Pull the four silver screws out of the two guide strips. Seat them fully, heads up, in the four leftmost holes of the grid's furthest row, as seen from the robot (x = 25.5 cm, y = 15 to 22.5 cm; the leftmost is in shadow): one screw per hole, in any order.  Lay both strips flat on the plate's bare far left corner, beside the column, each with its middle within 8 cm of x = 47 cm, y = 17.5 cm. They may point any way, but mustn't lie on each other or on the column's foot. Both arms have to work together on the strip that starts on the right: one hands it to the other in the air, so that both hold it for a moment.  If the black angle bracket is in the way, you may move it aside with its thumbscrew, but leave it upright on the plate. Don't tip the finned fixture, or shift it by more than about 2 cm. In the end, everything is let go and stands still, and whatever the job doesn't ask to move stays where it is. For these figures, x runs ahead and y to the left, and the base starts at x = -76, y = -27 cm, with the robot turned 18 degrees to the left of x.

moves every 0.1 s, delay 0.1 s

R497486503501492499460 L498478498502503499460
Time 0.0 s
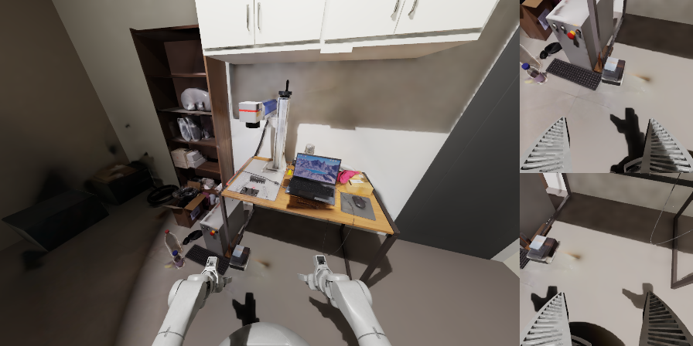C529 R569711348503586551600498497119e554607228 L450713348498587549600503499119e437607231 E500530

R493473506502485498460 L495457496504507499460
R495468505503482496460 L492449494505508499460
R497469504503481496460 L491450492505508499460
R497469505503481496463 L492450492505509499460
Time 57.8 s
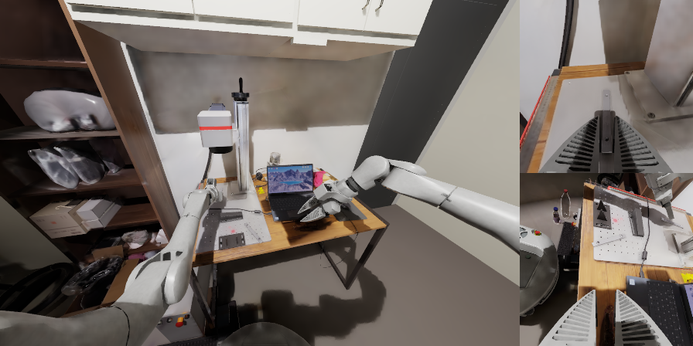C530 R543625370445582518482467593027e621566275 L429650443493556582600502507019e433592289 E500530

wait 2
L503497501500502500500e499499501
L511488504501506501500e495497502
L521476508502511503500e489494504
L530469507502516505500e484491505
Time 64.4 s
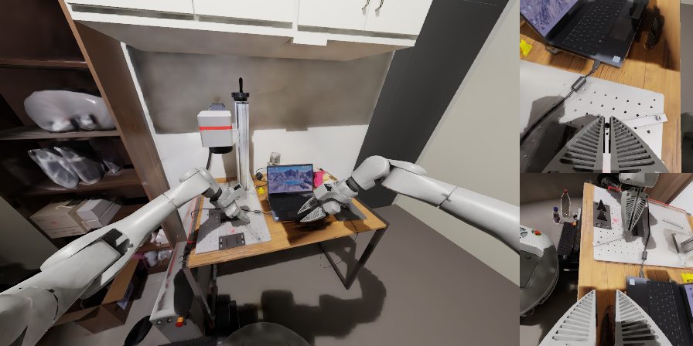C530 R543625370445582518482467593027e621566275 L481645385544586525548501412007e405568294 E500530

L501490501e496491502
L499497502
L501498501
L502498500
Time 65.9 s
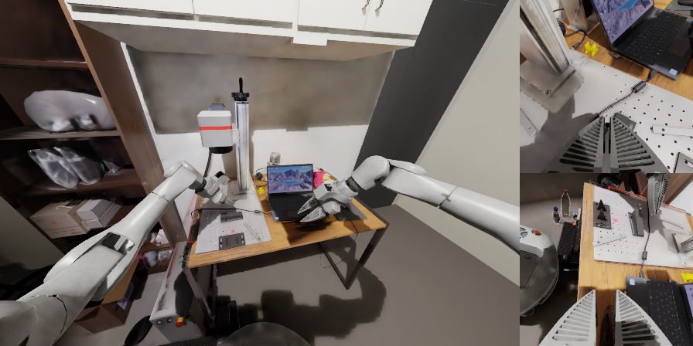C530 R543625370445582518482467593027e621566275 L456638406537581546573506431007e405574290 E500530

L443537496496483498500e506522484
L466530491496490499500e505514489
L487517493497496500500e503507496
L497507497
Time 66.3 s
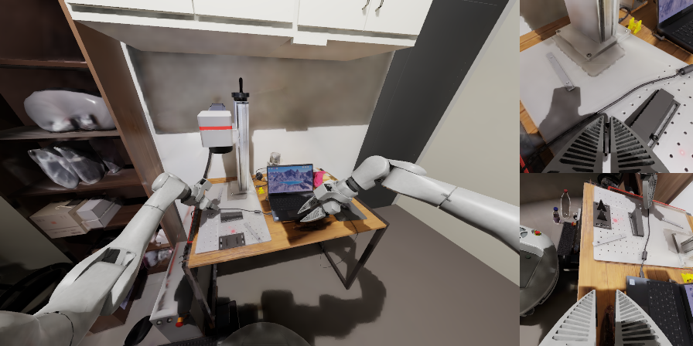C530 R543625370445582518482467593027e621566275 L436648407528582550585502448007e407581285 E500530

L499503498
L498502498
L498502499
L498502499
L499502499
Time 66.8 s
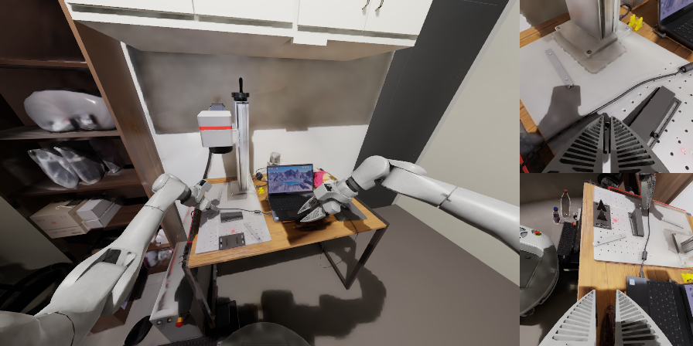C530 R543625370445582518482467593027e621566275 L436649406528582549585502448007e408581285 E500530

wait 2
L499503500
L499506499
L499507499
L498507500
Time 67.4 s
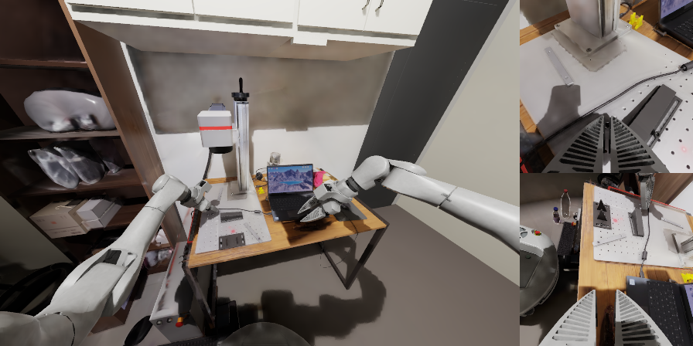C530 R543625370445582518482467593027e621566275 L435651406528582549585502448007e408582285 E500530

L498506500
L499506500
L500505500
L500504500
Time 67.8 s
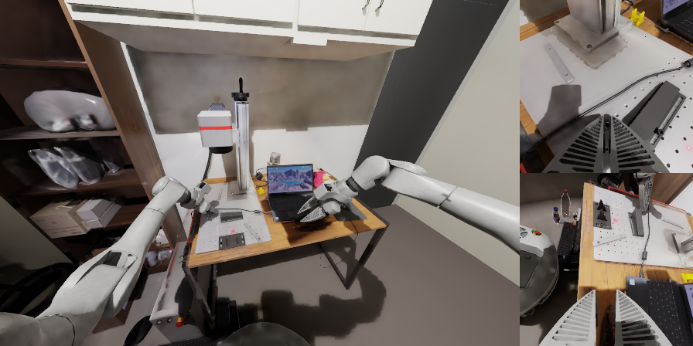C530 R543625370445582518482467593027e621566275 L435653406528583549585502448007e408582284 E500530

L500504500
L500503500
L500503500
L500503501e496498499
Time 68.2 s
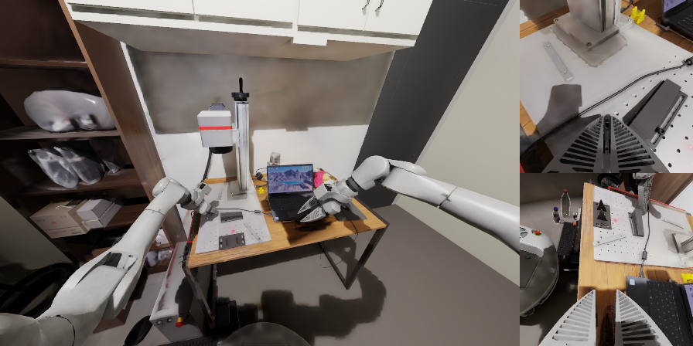C530 R543625370445582518482467593027e621566275 L435654406528583549585502448007e408583284 E500530

L501502500e496498499
L498502500
L499502500
hold
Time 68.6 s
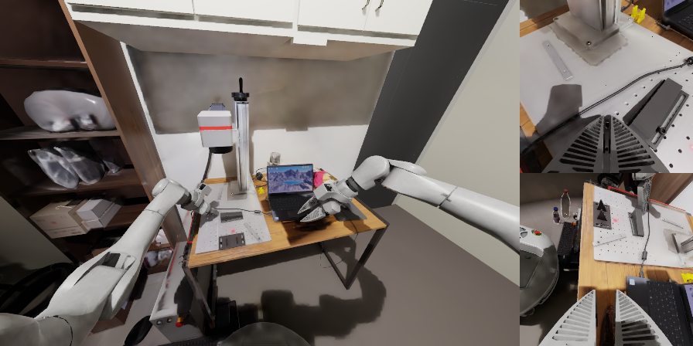C530 R543625370445582518482467593027e621566275 L435655406528582549586502448007e408582284 E500530

L501502501
L502502501
L501502501
L501502501
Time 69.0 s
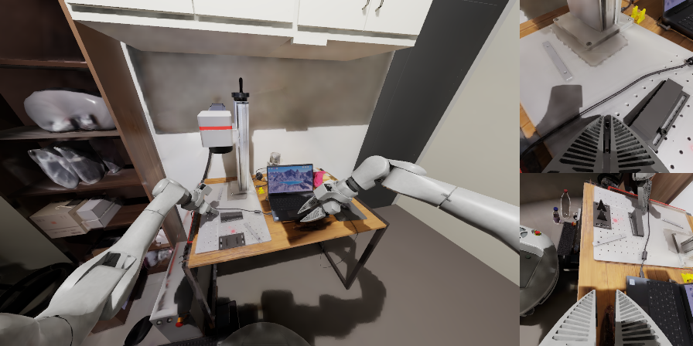C530 R543625370445582518482467593027e621566275 L435655406528582549585502448006e408582284 E500530

L500502500
L500502499
L499502498
L499502497
L499502497
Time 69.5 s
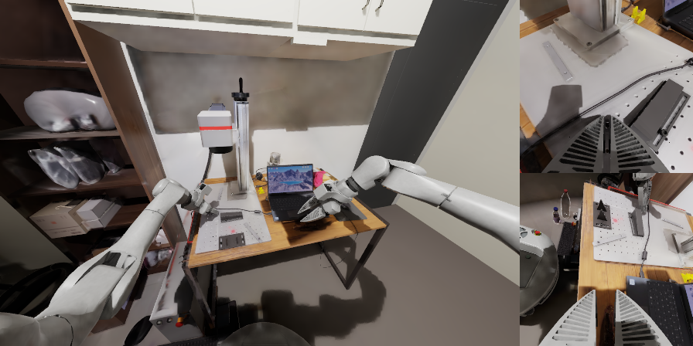C530 R543625370445582518482467593027e621566275 L435655406528582549585502448006e408582284 E500530

L499502497
L499502498
L499502498
L499502498
L499502498
L500502498
L500502498
L500502498
L500502499
L501502499
L502502500
L502502500
L502502501
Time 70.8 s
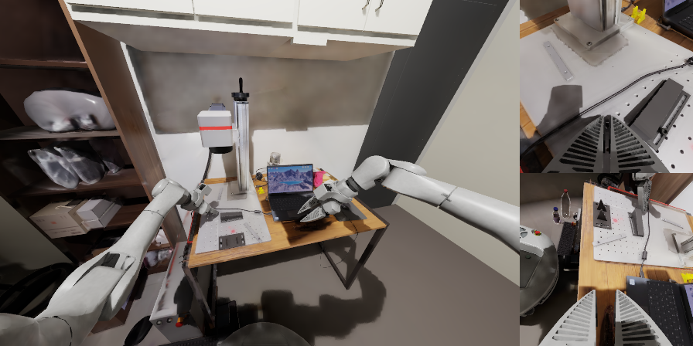C530 R543625370445582518482467593027e621566275 L434655406528582550585502448006e408582284 E500530

L502502500
L502502499
L501502498
L500502497
L500502497
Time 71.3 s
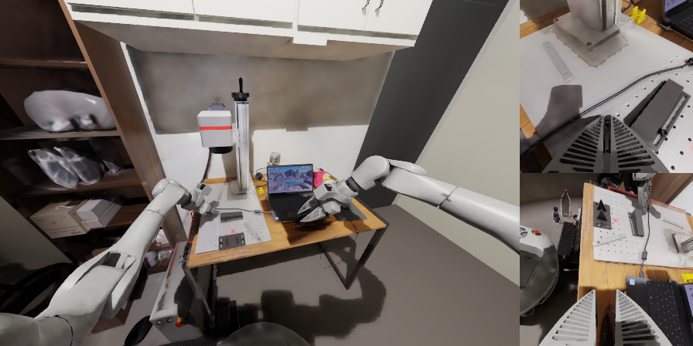C530 R543625370445582518482467593027e621566275 L435655406528582550585502448006e408582284 E500530

L499502497
L499501497
L500501498
L500502498
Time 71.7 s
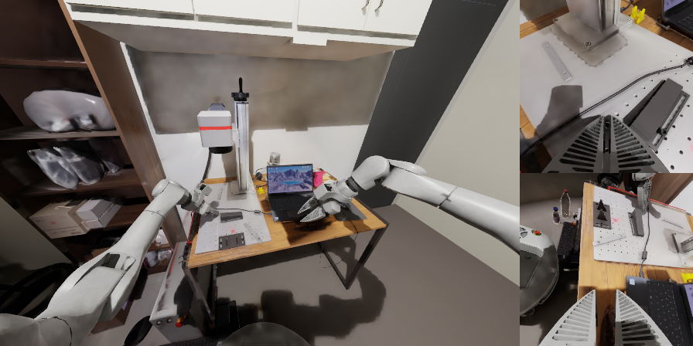C530 R543625370445582518482467593027e621566275 L435655406528582550585503448006e408582284 E500530

L500501498
L500501498
L500501498
L500501498
L500502500498500500500
L501503502497500501500
L501501501
hold
L500500500500500500514
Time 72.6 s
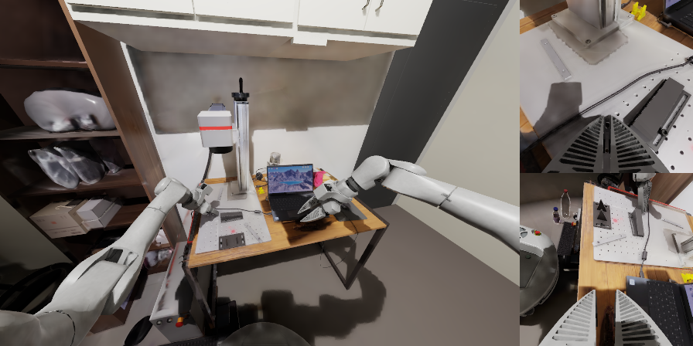C530 R543625370445582518482467593027e621566275 L435656406527584548585502448006e408581286 E500530

L500500500500500500512
L499500501500500501508
L498501502
L498501502
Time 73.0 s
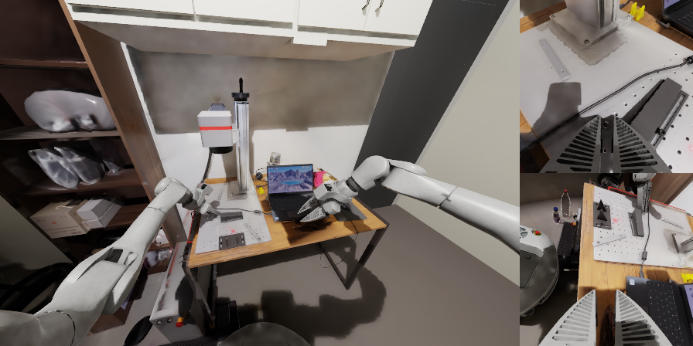C530 R543625370445582518482467593027e621566275 L436655406528584547585501448015e408581286 E500530

L497501501
L498496501
L498490502
L498485502502499500500
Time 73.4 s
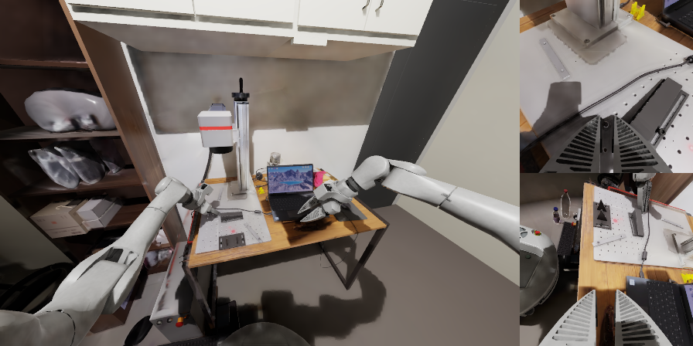C530 R543625370445582518482467593027e621566275 L435655406528584547585501448017e408581286 E500530

L499482502503500499500
L499491500
L499497500
hold
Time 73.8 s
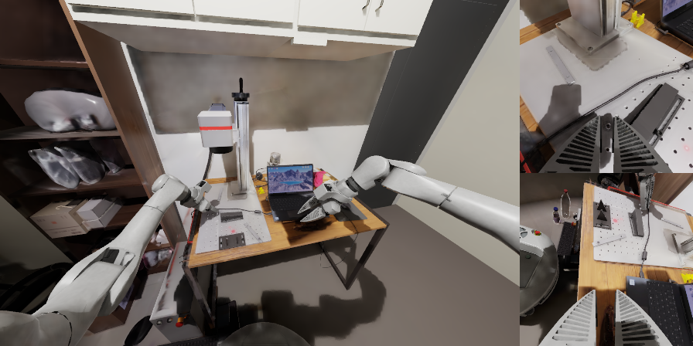C530 R543625370445582518482467593027e621566275 L435651406528583549585502448017e407581285 E500530

L501498501
L501498501
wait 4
L501499503501499500500e503503500
L504498508502497500500e510507502
L507499514502494500500e521513506
L512499518503491500500e532517509
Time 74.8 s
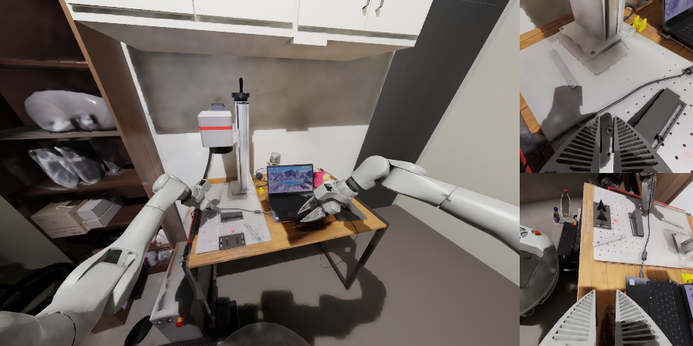C530 R543625370445582518482467593027e621566275 L435649409526582552587503451017e410583285 E500530

L518499518502488500500e541518510
L520499515501486499500e548517511
L522499510500486498500e553515510
L524504502499486498500e555512507
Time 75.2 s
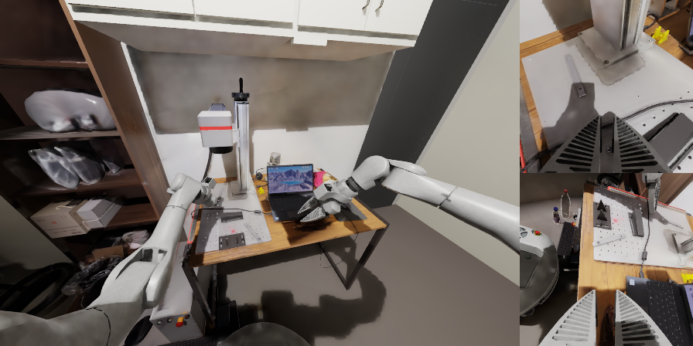C530 R543625370445582518482467593027e621566275 L438648415515580558595505468017e426589289 E500530

L526507495497486498500e554508505
L525507490496488498500e551504504
L523507487495490499500e544500503
L521507487495493499500e534499502
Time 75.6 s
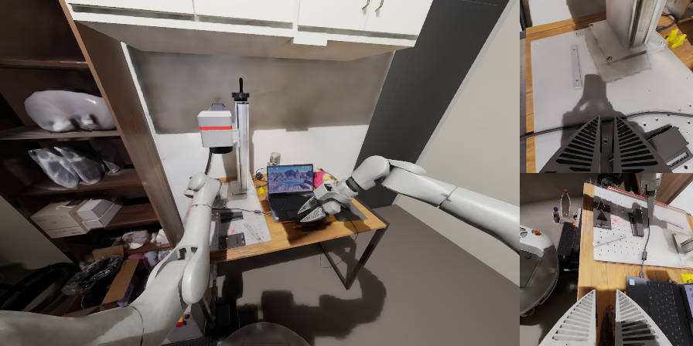C530 R543625370445582518482467593027e621566275 L444651413504583556599504487017e445592290 E500530

L515504492497496499500e521499501
L508502497e509500500
hold
L498501499
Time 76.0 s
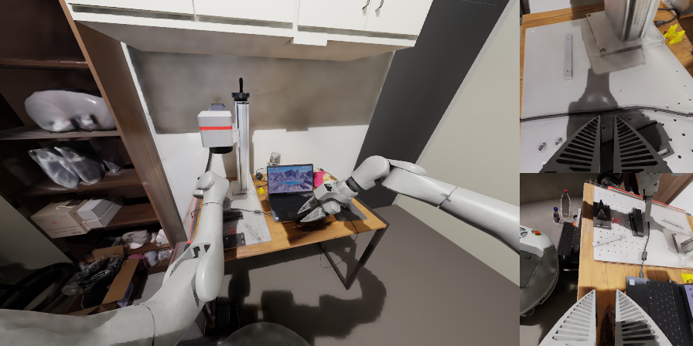C530 R543625370445582518482467593027e621566275 L449652410503584554600502492017e453592291 E500530

L498501499
hold
hold
hold
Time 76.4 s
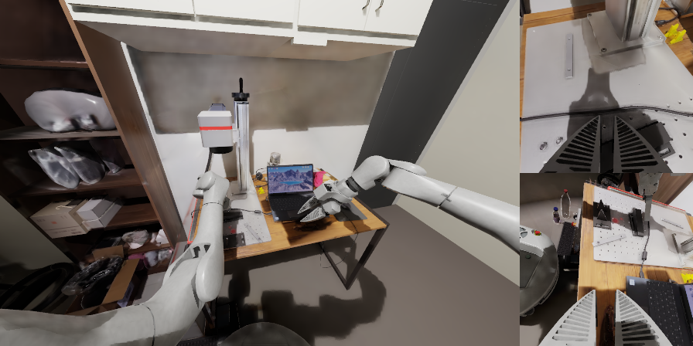C530 R543625370445582518482467593027e621566275 L448652410502584554600502492017e453592291 E500530

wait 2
L499502502
L498505503500501502500
L501503500
L504501495
L504501493
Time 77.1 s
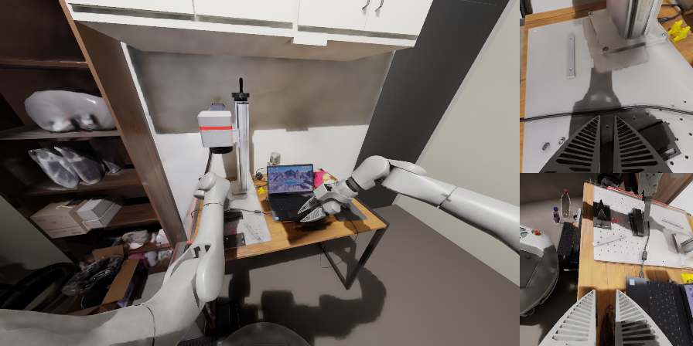C530 R543625370445582518482467593027e621566275 L448653409501584554600504492017e453592290 E500530

L503502492
L503501492
L503501491
L502502491
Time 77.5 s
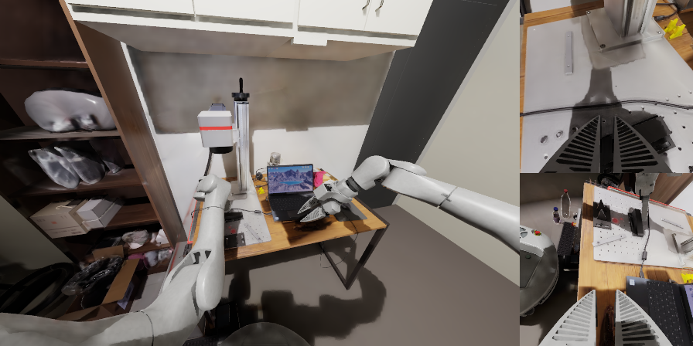C530 R543625370445582518482467593027e621566275 L449653407501584554600504492017e454594288 E500530

L501502491e507504494
L501502494e508502496
L505501499
L502501500
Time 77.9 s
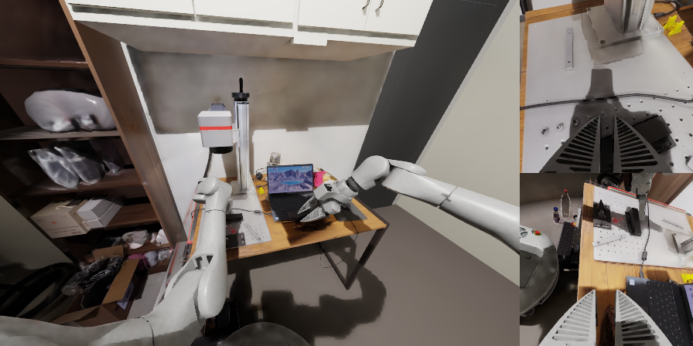C530 R543625370445582518482467593027e621566275 L449653404501585553600504492017e456596285 E500530

L500488503508501499500
L500474505516501498500
L501485501510501498500
L502499497
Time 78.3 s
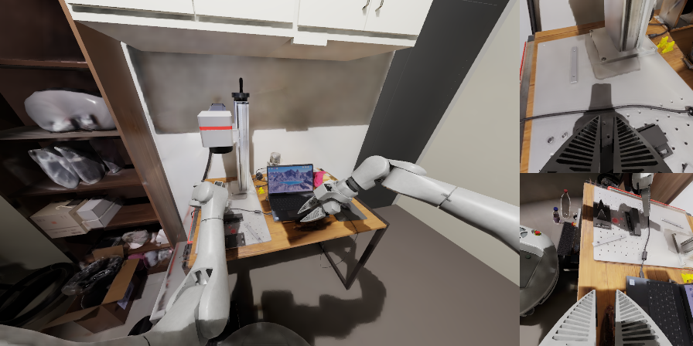C530 R543625370445582518482467593027e621566275 L449646406502577564600504492017e458599280 E500530

L502501500
L502500500
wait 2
L504496504501502500500e497501500
L512484511504506500500e488501503
